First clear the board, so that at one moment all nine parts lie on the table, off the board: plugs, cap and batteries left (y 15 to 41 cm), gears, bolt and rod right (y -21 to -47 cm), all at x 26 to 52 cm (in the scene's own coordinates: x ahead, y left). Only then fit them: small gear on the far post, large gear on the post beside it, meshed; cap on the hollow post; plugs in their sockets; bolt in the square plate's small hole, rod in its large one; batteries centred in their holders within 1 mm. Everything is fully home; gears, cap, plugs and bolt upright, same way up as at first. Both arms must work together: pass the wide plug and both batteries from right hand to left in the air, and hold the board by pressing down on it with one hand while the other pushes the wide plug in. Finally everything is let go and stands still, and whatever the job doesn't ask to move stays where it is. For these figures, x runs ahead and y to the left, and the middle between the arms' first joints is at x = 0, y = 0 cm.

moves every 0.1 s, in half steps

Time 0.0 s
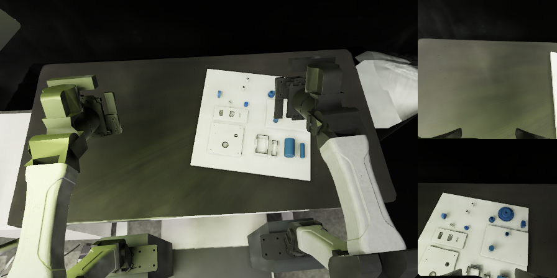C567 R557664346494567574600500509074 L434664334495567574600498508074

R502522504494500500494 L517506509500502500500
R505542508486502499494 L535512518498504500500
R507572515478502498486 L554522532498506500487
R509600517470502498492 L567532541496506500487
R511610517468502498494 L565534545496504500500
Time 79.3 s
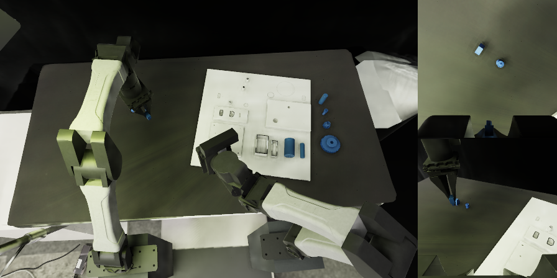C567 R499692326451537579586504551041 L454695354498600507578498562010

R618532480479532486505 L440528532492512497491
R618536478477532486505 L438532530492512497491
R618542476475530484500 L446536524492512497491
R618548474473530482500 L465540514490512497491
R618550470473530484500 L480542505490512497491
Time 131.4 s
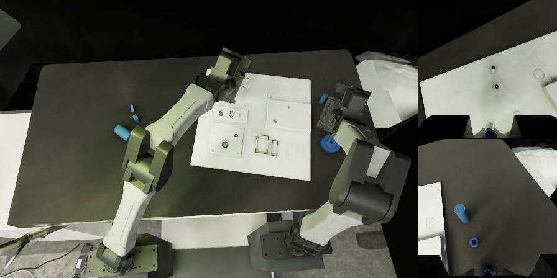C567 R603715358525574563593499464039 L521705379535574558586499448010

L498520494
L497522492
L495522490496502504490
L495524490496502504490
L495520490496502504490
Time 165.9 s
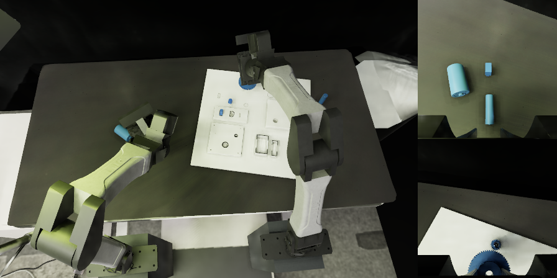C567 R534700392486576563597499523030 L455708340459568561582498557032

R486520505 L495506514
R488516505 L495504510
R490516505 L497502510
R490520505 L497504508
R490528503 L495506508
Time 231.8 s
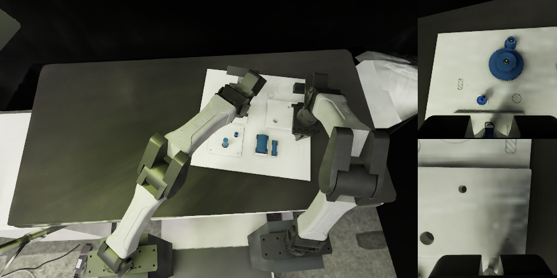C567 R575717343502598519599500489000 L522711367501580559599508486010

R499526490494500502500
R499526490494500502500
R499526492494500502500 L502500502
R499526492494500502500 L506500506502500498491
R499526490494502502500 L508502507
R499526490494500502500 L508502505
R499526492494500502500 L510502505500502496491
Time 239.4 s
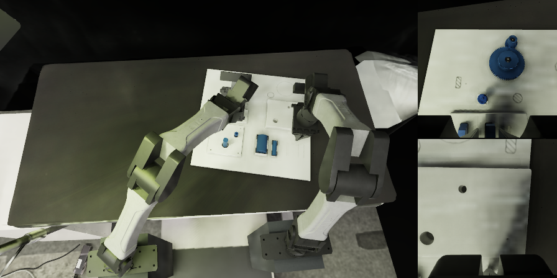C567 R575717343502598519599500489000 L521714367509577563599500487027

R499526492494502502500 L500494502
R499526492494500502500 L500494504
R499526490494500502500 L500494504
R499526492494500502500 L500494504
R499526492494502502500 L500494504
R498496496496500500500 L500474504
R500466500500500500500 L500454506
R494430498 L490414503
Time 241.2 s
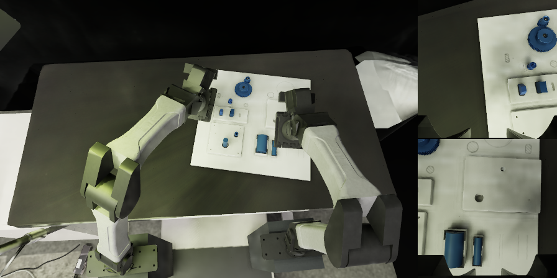C567 R560702331505592538600498492035 L493700357510585552597503476049

R449482486538510501509 L471434512519516487500
R458484493534510500510 L487438515521514487500
R465486491530510502507 L493442516521512487500
R469488492526510502500 L499442516519510487500
R474488494522510502500 L501442518519508487500
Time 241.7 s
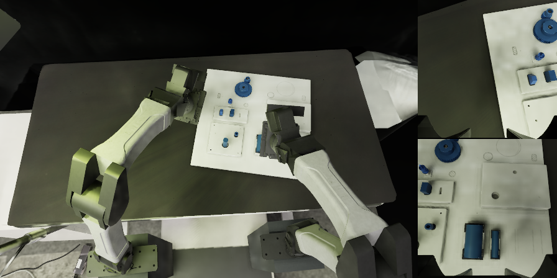C567 R550701327507584554600498491045 L485699355515585551595502470049

R484490497516508501500 L506440523519506489500
R488490497514508503505 L503442520519504489500
R488490495514506503505 L503442518519504489500
R485492491514504503500 L501444516519504489500
R481492491514504503500 L499442518519504489500
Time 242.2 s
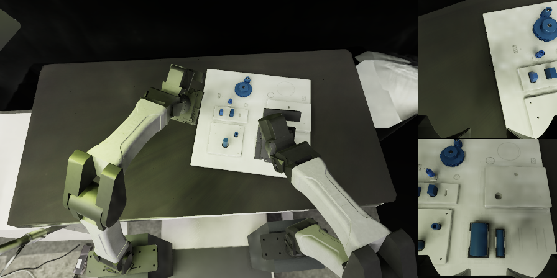C567 R548700326508581559599498489050 L484698355516585551595501468049

R483492491514504503500 L499442520519504489500
R486492495512504503500 L503444520519502489500
R494492498508504503500 L507444521519502491500
R496492500508504503500 L511444521519502491500
R496492500506504502500 L513444521519502491500
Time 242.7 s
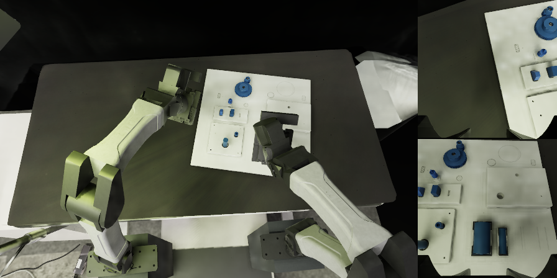C567 R546700325509579561599498488050 L482698355516585550595501468049

R496492500506502504500 L513444521519502489500
R496494498506502504500 L513444521519502489500
R496494498 L511448521519502491500
R496496498 L509462517515500493500
L505482512508500497500
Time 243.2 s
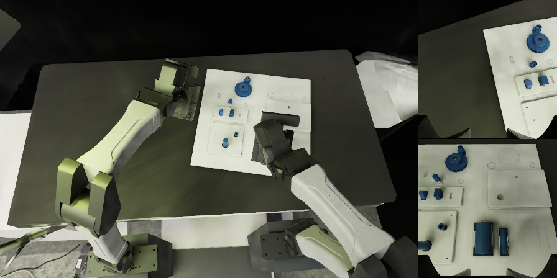C567 R546699325508577563599500487050 L484691357520580557594500467049

L502498506
L500504502
L500504500
L500504500
L500504500
L500504500
L500504500
L500504500
L500504500
L500504500
L498506500
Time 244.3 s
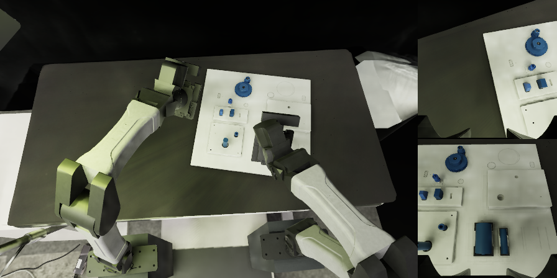C567 R546699325508577563599500487050 L484690358521579558594500467049

L498506498
L498506498
L498506498
L498506498
L498506498
L498504498
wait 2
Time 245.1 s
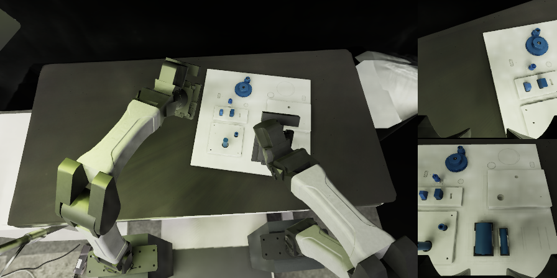C567 R546699325508577563599500487050 L484691358521579558594500467049

hold
hold
hold
hold
hold
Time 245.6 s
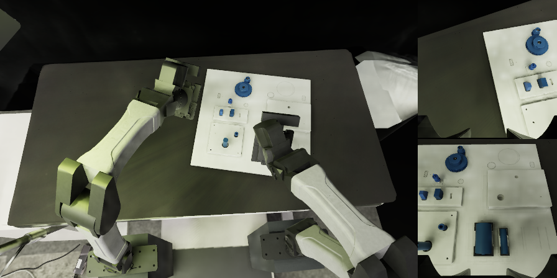C567 R546699325508577563599500487050 L484691358521579558594500467049

hold
hold
hold
hold
hold
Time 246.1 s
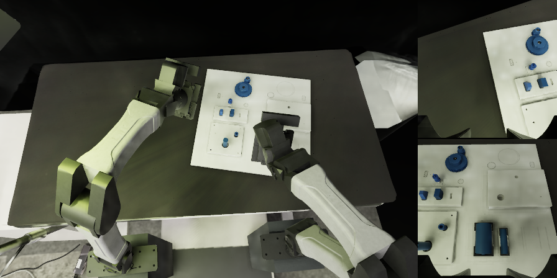C567 R546699325508577563599500487050 L484691358521579558594500467049

done
